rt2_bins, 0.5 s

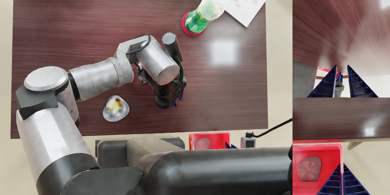R 19 -259 -31, 52 1 -85, 1 -100 0, 5. L 177 -52 26, -32 -43 -85, 80 -60 0, 27. Camera 143 212 865, 6 -18 -98, -2 -98 18

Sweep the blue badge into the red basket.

0 128 128 128 128 128 128 255 142 142 128 127 129 132 189
